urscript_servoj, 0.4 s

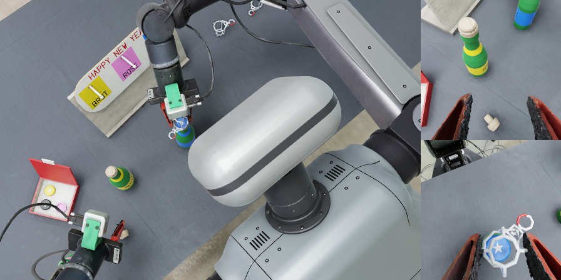R joints 36 165 -88 32 -80 -79, 336 5 205, -58 28 -76, 44 90 -1, 33. L joints -16 83 -26 29 31 -8, 254 268 190, 40 -58 -71, -82 -57 0, 46. Camera 90 121 1064, 18 -15 -97, -64 -76 0
servoj([0.6199, 2.8860, -1.5347, 0.5666, -1.4032, -1.3851]) # right
rq_move(154) # right
servoj([-0.2798, 1.4513, -0.4606, 0.5124, 0.5433, -0.1467]) # left
rq_move(116) # left

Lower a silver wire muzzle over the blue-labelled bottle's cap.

servoj([0.6078, 2.8877, -1.5393, 0.5542, -1.4005, -1.3797]) # right
rq_move(255) # right
rq_move(117) # left
